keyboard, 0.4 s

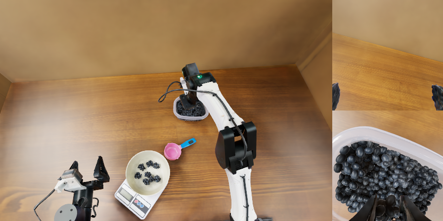R 104 774 440, -3 98 21, 94 -4 34, 20. L -274 670 156, -10 8 99, 96 -25 12, 88. Camera 865, -1 88 47, 100 1 0

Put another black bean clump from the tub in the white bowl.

R> a7 r6 s13 k2 e10 j3 x1
